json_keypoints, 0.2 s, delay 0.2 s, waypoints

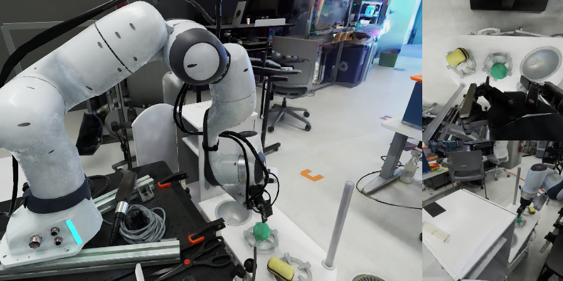R 577 8 123, 15 -8 -99, -11 99 -9, 86. Camera 106 -598 836, 37 80 -47, 91 -42 0
{"arm": {"points": [558.8, 17.7, 241.5, 582.4, -44.1, 128.2, 571.1, 60.6, 118.2]}}

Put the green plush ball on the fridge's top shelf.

{"arm": {"points": [574.8, 0.7, 170.1, 599.2, -55.7, 54.2, 585.9, 49.5, 48.8]}}
